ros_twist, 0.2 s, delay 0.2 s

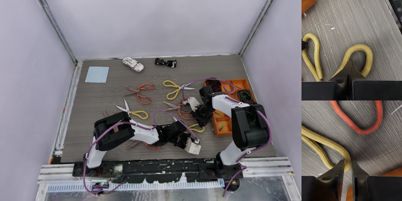R 242 -245 19, 5 22 -97, 78 -62 -10, 11. L 143 -173 19, -2 -80 -60, -85 33 -41, 0. Camera -169 -4 955, 51 3 -86, 2 -100 -3

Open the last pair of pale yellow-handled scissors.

right_twist: {linear: {x: 0.000, y: 0.000, z: 0.000}, angular: {x: 0.00, y: 0.00, z: 0.00}}
right_gripper: {position: 0.000}
left_twist: {linear: {x: -0.002, y: 0.004, z: -0.001}, angular: {x: 0.00, y: 0.00, z: 0.00}}
left_gripper: {position: 0.001}
